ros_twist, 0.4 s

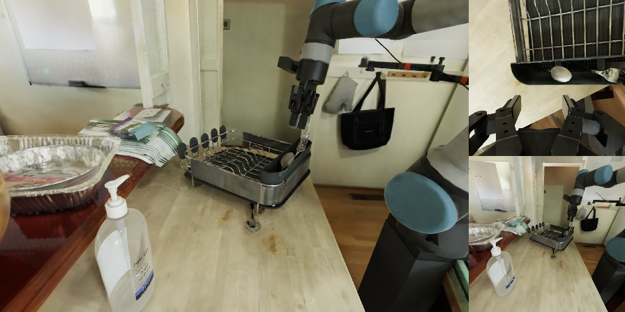R 337 -145 272, 16 23 -96, -56 -78 -28, 53. Camera 480 490 474, 4 -90 -44, -100 -6 3

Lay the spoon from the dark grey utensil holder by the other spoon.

twist: {linear: {x: 0.002, y: -0.022, z: -0.046}, angular: {x: 0.01, y: 0.00, z: 0.02}}
gripper: {position: 0.048}
